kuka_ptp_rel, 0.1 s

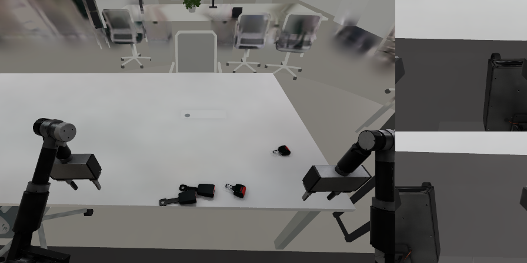R joints 120 -73 -84 -105 17 135 -2, 465 -421 133, 1 1 -100, 0 -100 -1, 82. L joints -111 -87 103 -111 -11 132 -17, 523 420 126, -4 0 -100, -1 -100 0, 82. Torso joints 551. Base. Camera 141 0 761, 73 0 -68, -1 -100 -1

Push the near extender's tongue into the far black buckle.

SET_base({forward 5.1, left -0.8, turn_left 0.00})
